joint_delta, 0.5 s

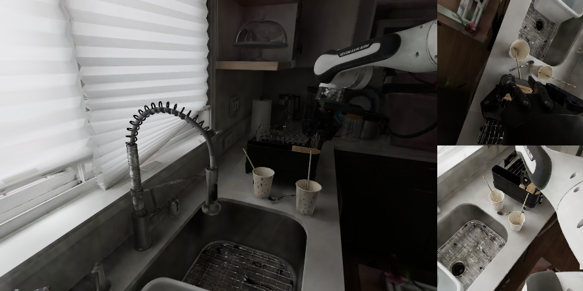R joints -25 -4 -27 -110 12 103 8, 366 -383 230, 12 19 -97, 88 43 19, 38. Camera 329 533 540, 41 -85 -35, -90 -43 1

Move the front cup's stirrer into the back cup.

R505499504439508561499501
